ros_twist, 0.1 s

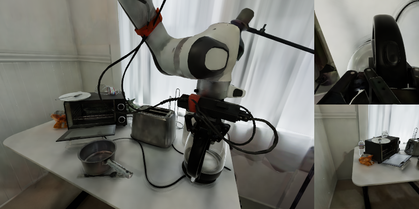R 441 -330 196, 0 0 -100, 28 96 0, 39. Camera 47 -302 460, 89 31 -34, 34 -94 4

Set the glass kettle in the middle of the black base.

twist: {linear: {x: 0.007, y: 0.002, z: -0.002}, angular: {x: 0.00, y: 0.00, z: 0.00}}
gripper: {position: 0.000}
